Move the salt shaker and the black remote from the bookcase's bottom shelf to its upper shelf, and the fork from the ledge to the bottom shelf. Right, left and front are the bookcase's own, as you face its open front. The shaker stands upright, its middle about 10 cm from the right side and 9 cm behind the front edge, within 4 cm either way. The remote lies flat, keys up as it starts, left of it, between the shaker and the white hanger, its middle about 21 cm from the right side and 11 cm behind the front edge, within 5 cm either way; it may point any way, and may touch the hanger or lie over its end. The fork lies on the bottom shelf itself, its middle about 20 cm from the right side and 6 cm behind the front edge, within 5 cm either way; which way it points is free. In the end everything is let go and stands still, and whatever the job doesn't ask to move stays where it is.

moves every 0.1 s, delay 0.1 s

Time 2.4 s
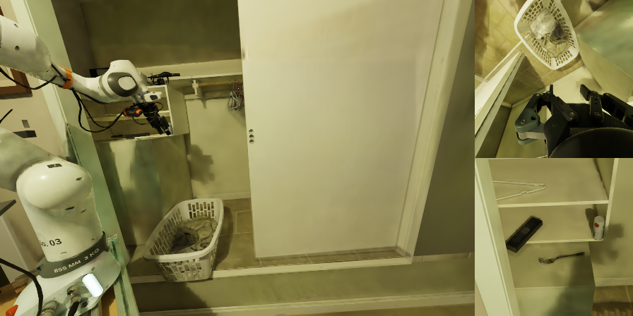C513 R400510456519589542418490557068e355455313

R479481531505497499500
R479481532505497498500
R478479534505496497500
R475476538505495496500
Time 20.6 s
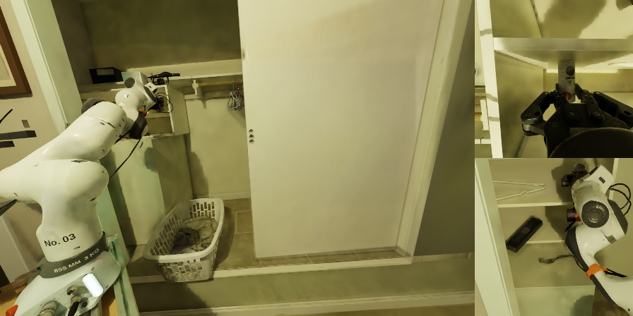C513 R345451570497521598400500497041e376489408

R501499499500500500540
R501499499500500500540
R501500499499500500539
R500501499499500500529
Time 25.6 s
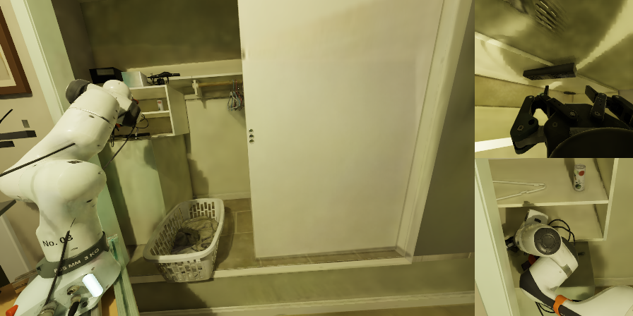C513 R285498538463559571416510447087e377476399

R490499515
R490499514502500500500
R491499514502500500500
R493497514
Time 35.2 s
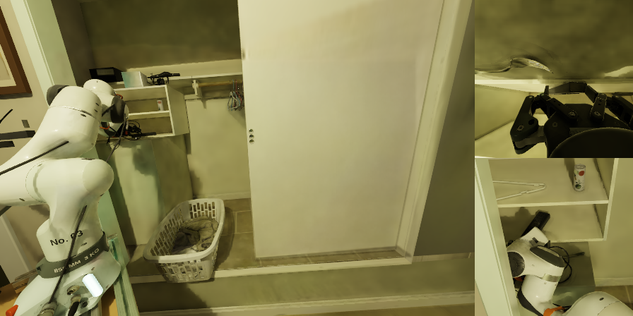C513 R300510546507554584400501508086e364475396

R499500501500500501460
R499500501500500501460
R499500501500500501460
R499500501500500501460
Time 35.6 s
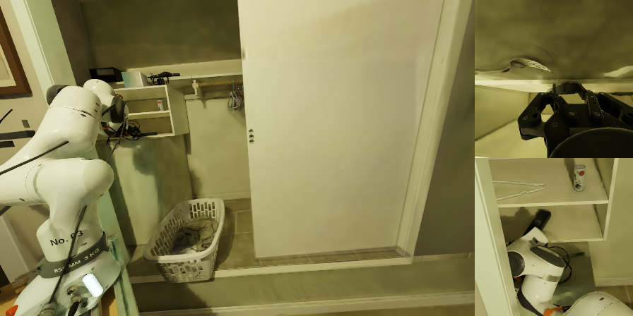C513 R300510545507555583400501508045e364475396

R499500501500500501460
R499500501500500500466
R499500501500500500475
R499500501500500500485
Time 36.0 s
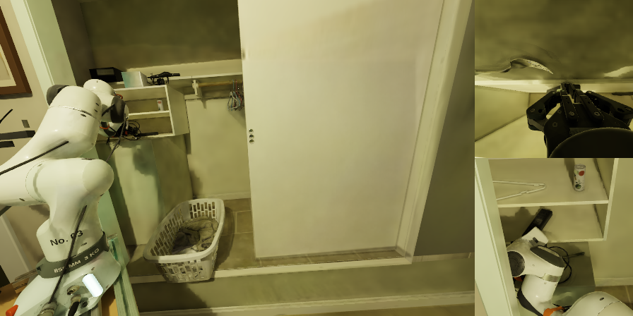C513 R300510545507555583400500508011e364475396

R499500501500500500495
hold
hold
hold
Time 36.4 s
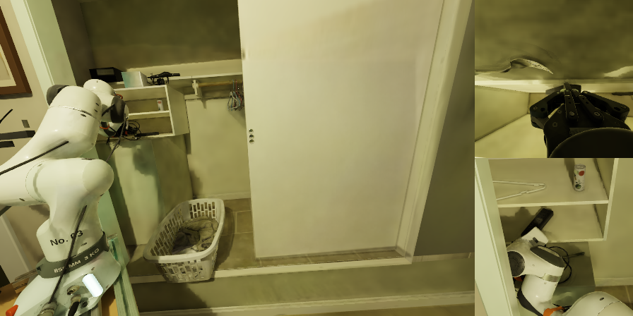C513 R300510545507555583400500508000e364475396

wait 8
R499500501500500500540
R499500501500500500540
R499500501500500500540
R499500501500500500540
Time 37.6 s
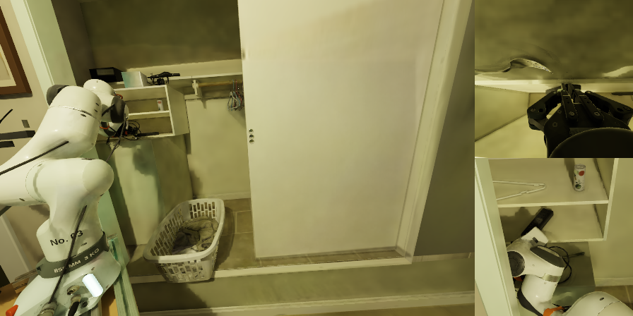C513 R300510545507555583400500508021e364475396

R500500501500500500540
R500501501500500500540
R500501501500500500540
R500500500500500500538
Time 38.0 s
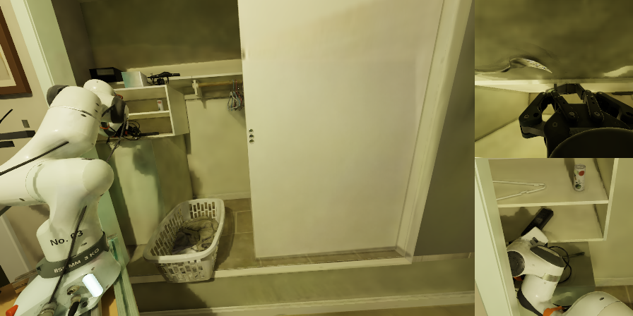C513 R300510546506555583400500508054e364475397

R500500500500500500529
R500499500500500500519
R500499500500500500510
hold
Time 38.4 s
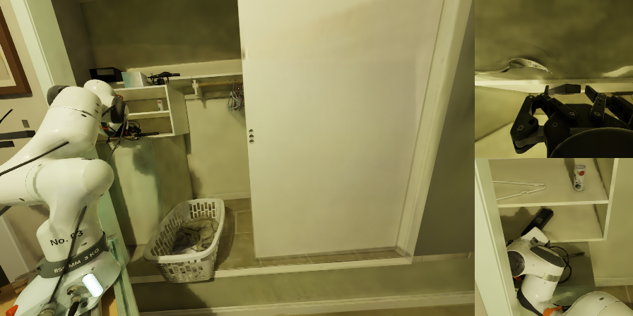C513 R300510546506555583400500508087e364475397

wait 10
R497500506501498500500
R495499513502495500500
R491498524503492500500
R488498530503491500500
R488499528503492501500
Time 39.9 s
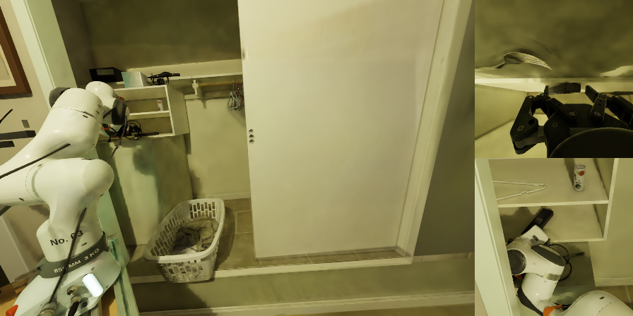C513 R299510548504554584400501505088e364478399

R489499528503495501500
R490498525503497501500
R492497523503499501500
R494497519
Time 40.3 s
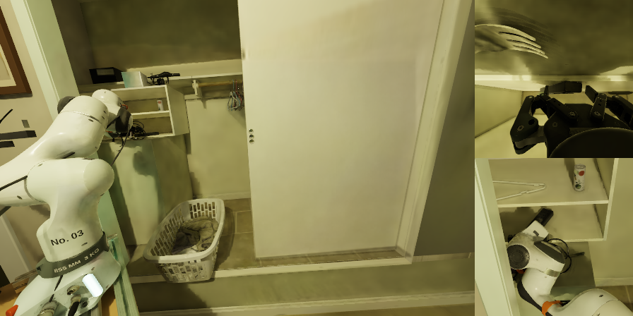C513 R297510555501553585400501501088e362485403

R497498517502502500500
R499498515502503500500
R500498514502504500500
R500497514502504499500
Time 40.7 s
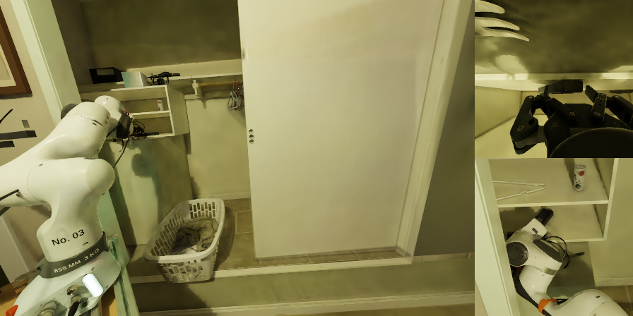C513 R296510560502552586400499503088e358492406

R501497514502504499500
R501497511502503499500
R501498508
R501497506
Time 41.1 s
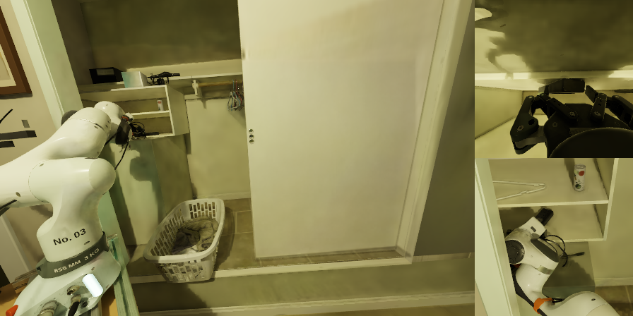C513 R296510562504551586400499506088e355497408

R502497504
R502496503
R501496502
R501497501
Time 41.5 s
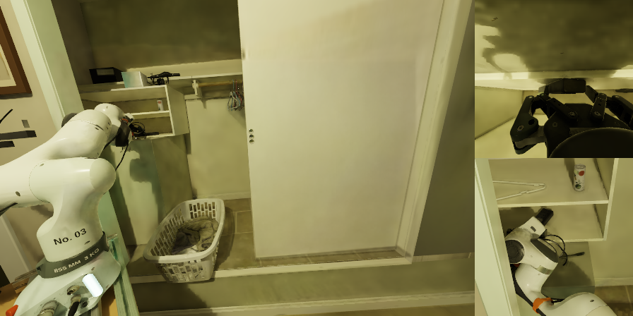C513 R297510563505550586400500506088e354499408

hold
hold
hold
hold
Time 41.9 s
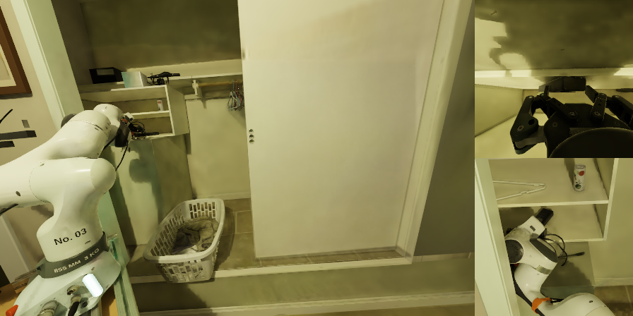C513 R297509563506550586400500506088e353499408

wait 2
R504500499
R508500498
R514501494499501500500
R520501489498502500500
R523500485497503501500
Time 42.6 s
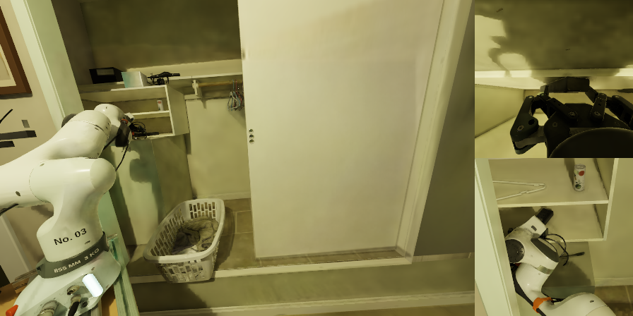C513 R299510564507550586400501507088e355498408

R522498483497503501500
R520498482497503501500
R514500483498502501500
R512502484498502501500
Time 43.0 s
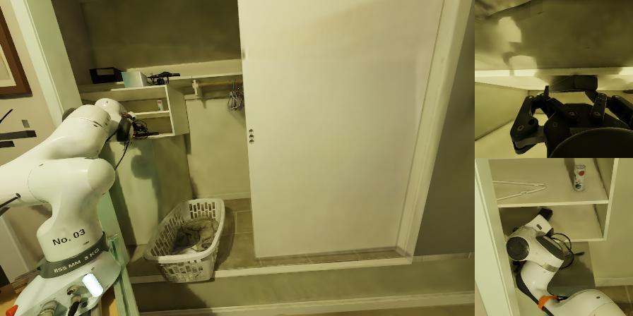C513 R304509562508552585400501509088e358493407

R512503485498502501500
R512503486498503502500
R513503486499503502500
R514502486499503501500
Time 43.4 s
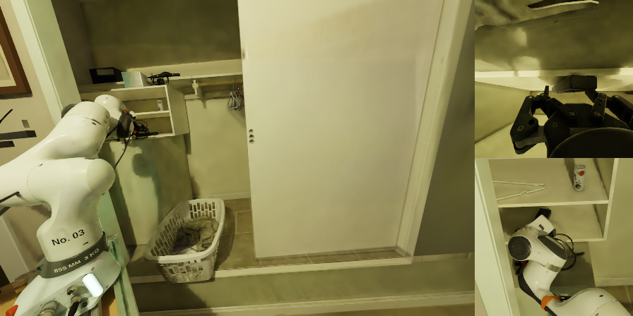C513 R306509561509553584401501510088e360490406

R512502486
R509501487
R507501488
R505501489
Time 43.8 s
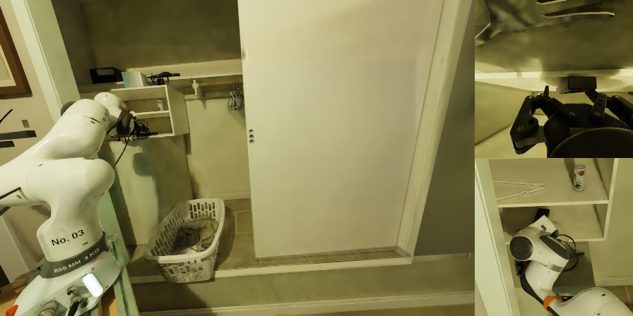C513 R308509560511554584401502512088e361487405

R504501490
R502503491
R499508492
R496514493
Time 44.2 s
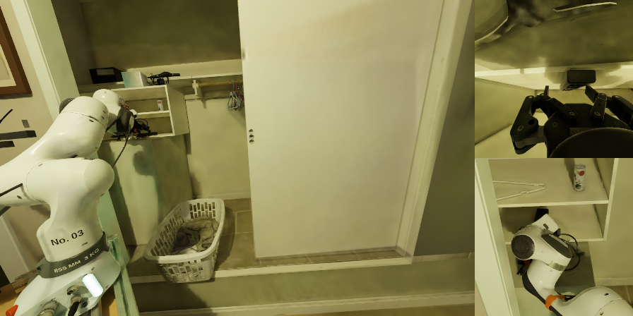C513 R311506558512553584401499514088e363484403

R494517495
R495514498
R497511499
R499507501
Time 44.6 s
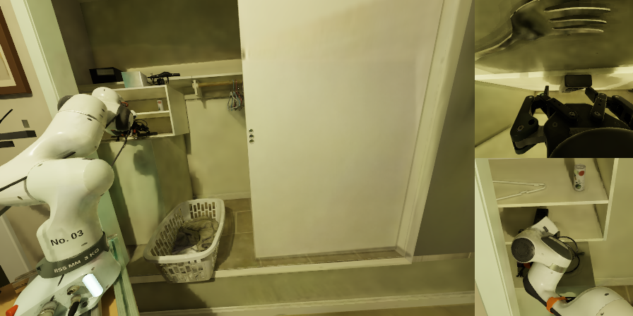C513 R310509557511554583401500513088e364483402

R500499503
R500495503
R499494503
R499494503
R499494503
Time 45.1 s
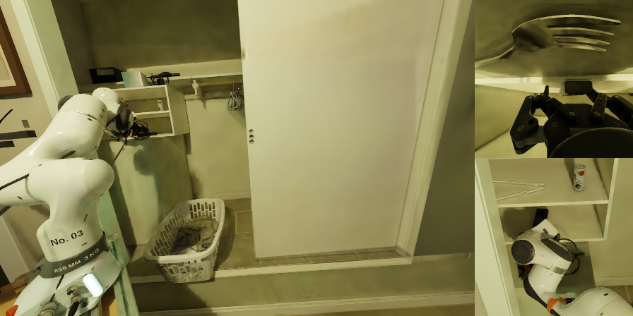C513 R310511556511555583401501513088e364483402

R499496503
R498498502
R498500502
R497501501
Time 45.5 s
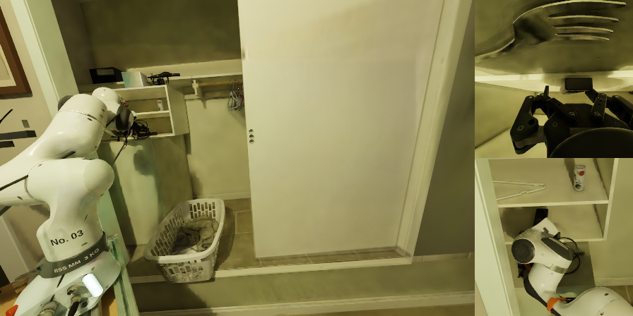C513 R310509557511554583401501513088e364483402

R497502501
R498502501
R498502502
R499502502
R500502502
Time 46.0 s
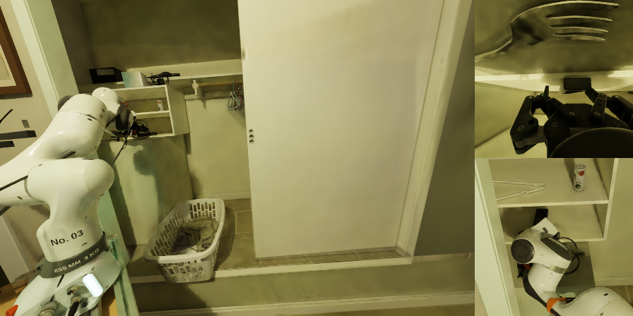C513 R310509557511554583401500513088e363483402

R500501501
hold
hold
hold
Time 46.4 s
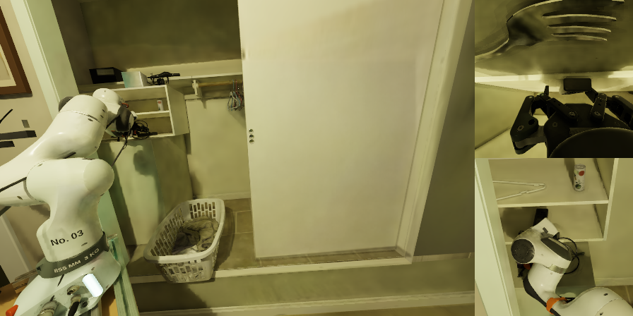C513 R309510557511554583401500513088e363483403

hold
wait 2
R498500500499500500460
R495500500499500500460
R493500500499500500460
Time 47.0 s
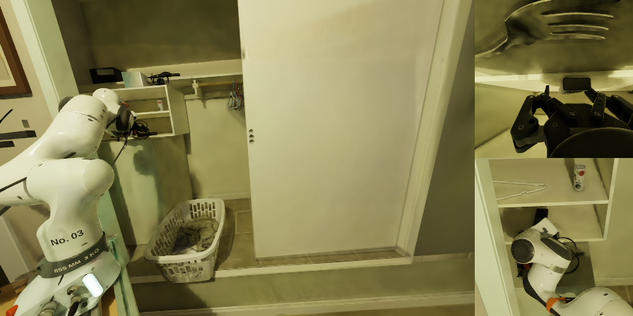C513 R309509557511554584401500513080e363484403

R493501500499500500460
R494502501499501500460
R497502501499501499460
R499502501499501499460
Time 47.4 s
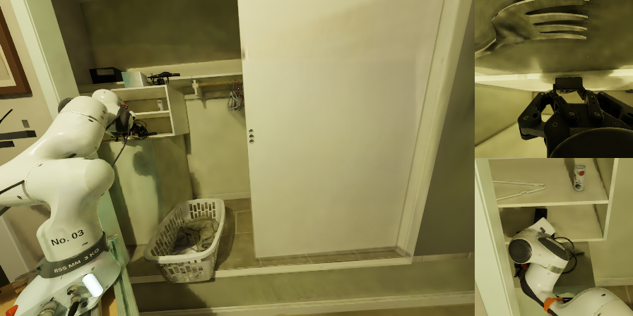C513 R307509557510554584401499512054e362485403

R500502500499501499460
R501502500
R501502500
R501502500
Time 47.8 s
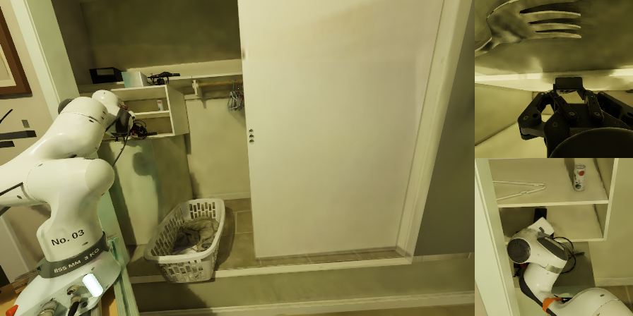C513 R306509558510554584401500513054e361485404

R501502500
R501502500
R502502500
R502502500
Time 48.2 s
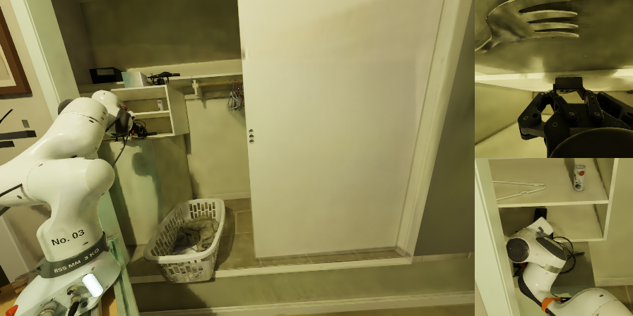C513 R306509558511554584401500513054e361486404

R502502499
R502502499
R501502499
R501502499
R501502499
R501502499
R501502499
R501502499
R505491493
R510480486
R517478473499499500490
R522475461500497500490
R522475456500496500490
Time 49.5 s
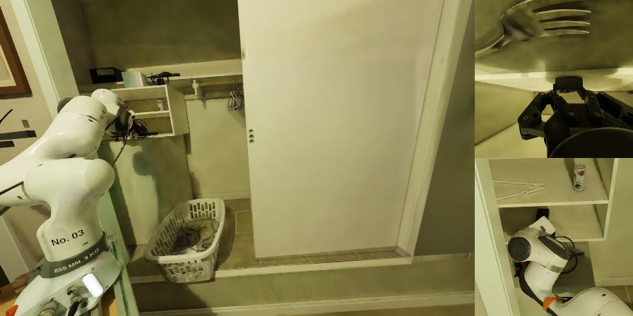C513 R309508556512555583401501514054e363483402

R523478449501496501490
R522482444501496501490
R522485439501496502490
R515488448501496502490
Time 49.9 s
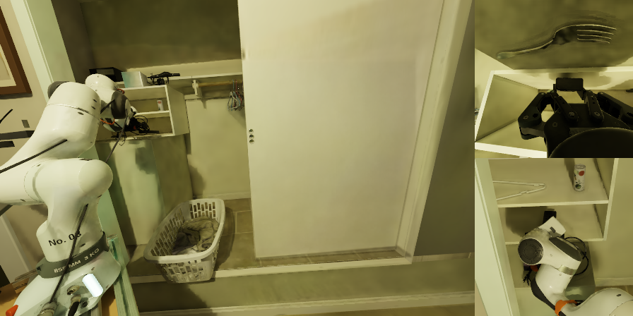C513 R318503546510555583401502511053e370469392

R516488447501496502490
R516488446501496503490
R517488442502496503490
R513488451502497502490
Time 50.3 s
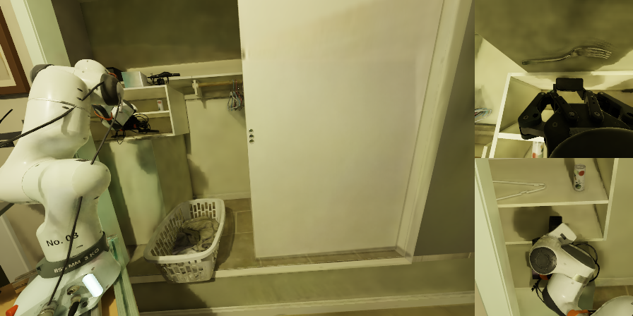C513 R324501536507556583400501508053e374460380

R514487449502496501490
R514487447502496501490
R516486444502495501490
R513487452502496500490
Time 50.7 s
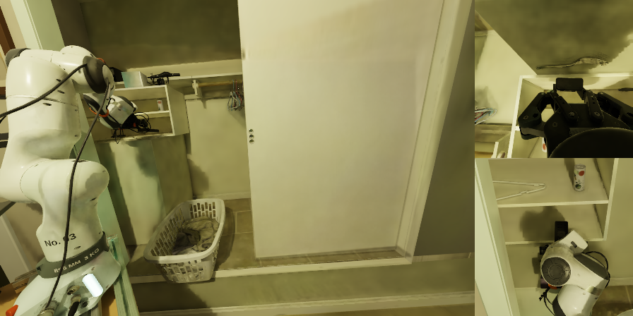C513 R329500527506556583400500507053e375455370

R514484451502495500490
R514481449503495500490
R516479447503494500490
R510460452504494499490
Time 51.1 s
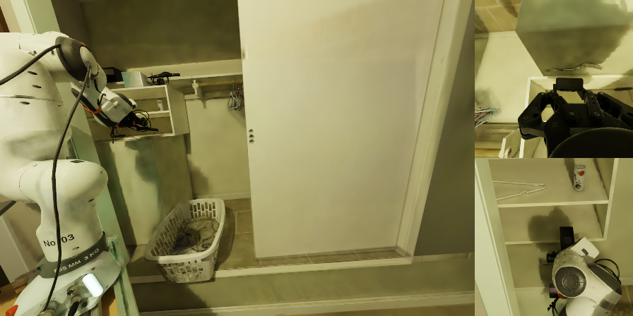C513 R334498516503557582400499504053e375450358

R501443458504493499490
R488427469505493499490
R478420478505493499490
R474419485504494498490
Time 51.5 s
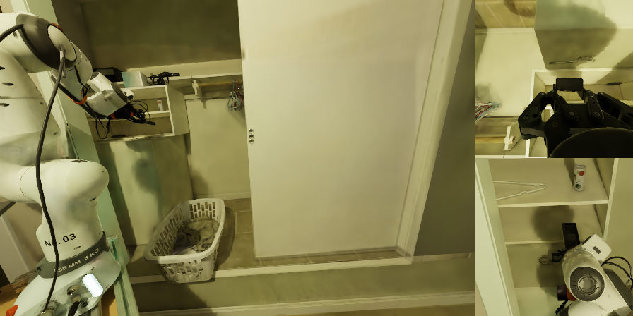C513 R336481506498555584400499499053e374448345

R472417492503493498490
R472416499503493499490
R472416504503493499490
R476436521503494500490
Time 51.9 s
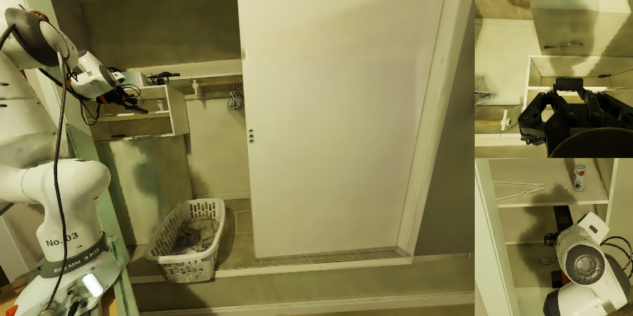C513 R331461504495553584400500495053e373448342

R478457537503495500490
R481476549502496500490
R483490556502496500490
R486495558503497500490
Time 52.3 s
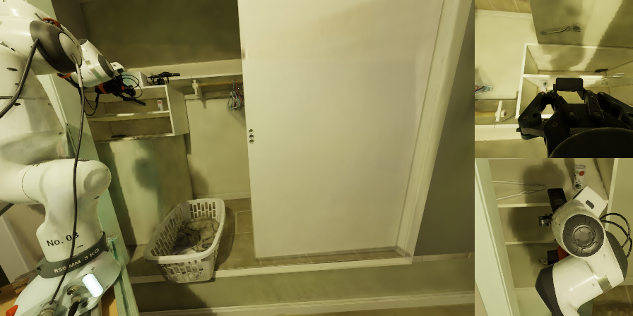C513 R328450511493553585400499492053e374449351

R488496558504498500490
R489492544504498499490
R488490543504498500490
R488489543504498500490
